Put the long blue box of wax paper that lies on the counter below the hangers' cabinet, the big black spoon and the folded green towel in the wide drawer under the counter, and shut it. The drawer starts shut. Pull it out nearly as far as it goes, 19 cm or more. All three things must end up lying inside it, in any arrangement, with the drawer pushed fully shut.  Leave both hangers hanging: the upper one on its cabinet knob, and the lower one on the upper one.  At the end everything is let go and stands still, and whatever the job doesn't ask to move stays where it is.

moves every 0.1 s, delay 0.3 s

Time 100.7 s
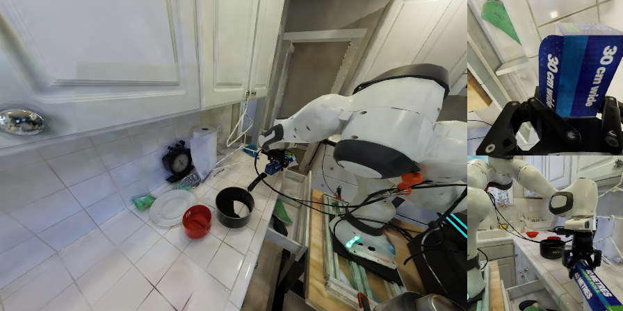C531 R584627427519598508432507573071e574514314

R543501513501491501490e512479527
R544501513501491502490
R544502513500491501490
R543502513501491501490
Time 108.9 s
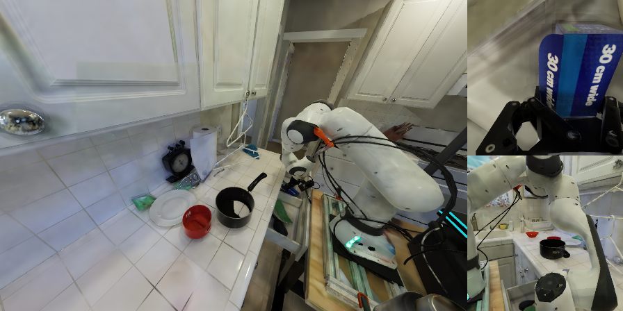C531 R621689440490598518414500449071e581533384

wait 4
R501498501500500500517
R501499500500500500517
R500499500500500500517
R499499499500499500512
R498500498
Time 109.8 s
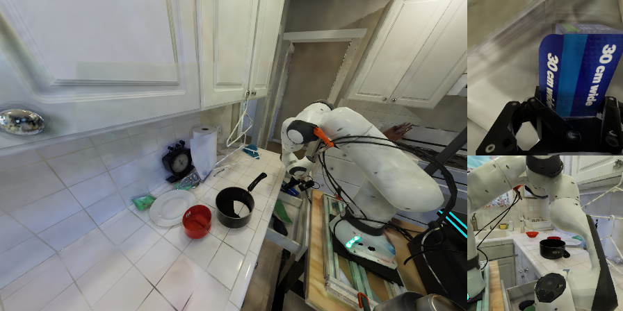C531 R621689440490598518414500449074e581533384

R498500498
R499500498
R499500498
R499500498
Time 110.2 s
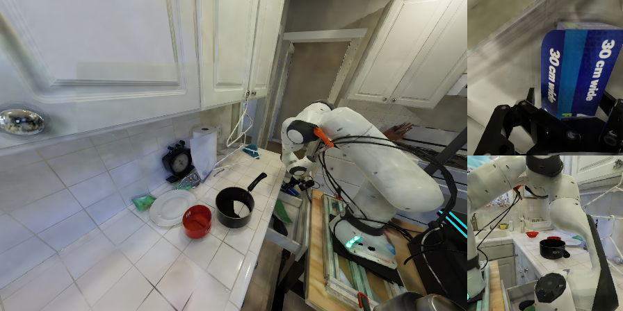C531 R621688441490598518414500449088e581533384

R499500498
R499500498
R499500498
R501487496
R502475494
R505456490
R508439487
R519430480498496499480
R529426474497493499480
R536438471495490498460
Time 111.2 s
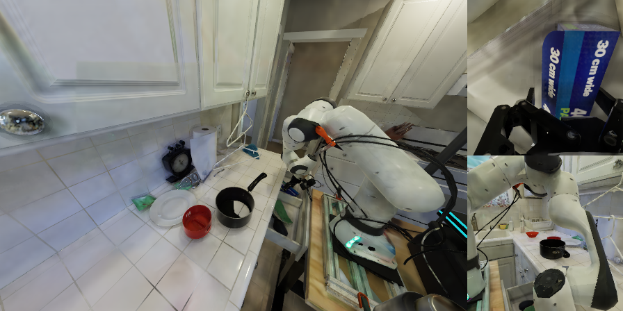C531 R622684440490598518415501448088e582529382

R539450471495488497460
R539461473495486496460
R528473480497489497465
R529478482497488496460
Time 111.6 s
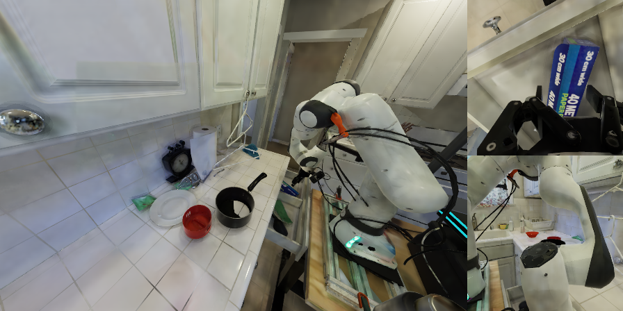C531 R631667435491599514420501441064e588514377

R532479483496486495460
R537479483496485494469
R541483483496483494477
R543487482496481494486e520488502
